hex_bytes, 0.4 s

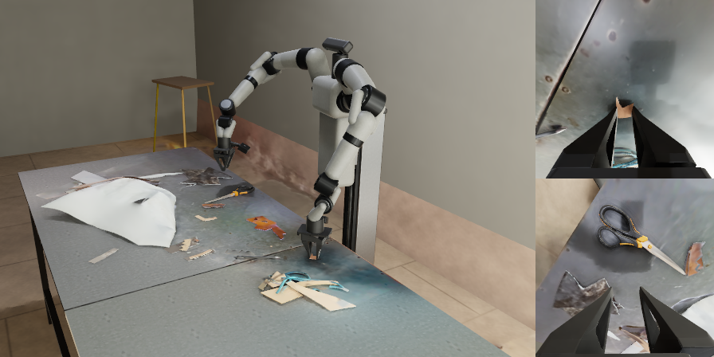R -183 717 2109, 0 100 1, -25 1 -97, 41. L 151 817 1511, 0 100 -1, 94 0 -33, 22. Camera 829, 0 34 94, 100 0 0

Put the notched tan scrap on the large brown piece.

8008008008008008008AE8037E47748087FD801D0F
